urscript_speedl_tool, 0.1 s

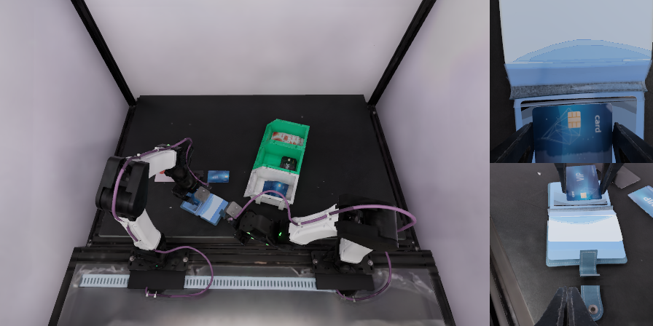R -63 893 304, -70 58 43, 53 0 85, 0. L -201 937 417, 25 95 -17, -52 -2 -85, 53. Camera 965, -1 86 51, 100 2 0

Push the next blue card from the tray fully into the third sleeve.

speedl(in_tool([0.000, 0.000, 0.000, 0.00, 0.00, 0.00]), a=5) # right
rq_move(255) # right
speedl(in_tool([-0.001, -0.005, -0.001, 0.02, -0.01, 0.01]), a=5) # left
rq_move(111) # left
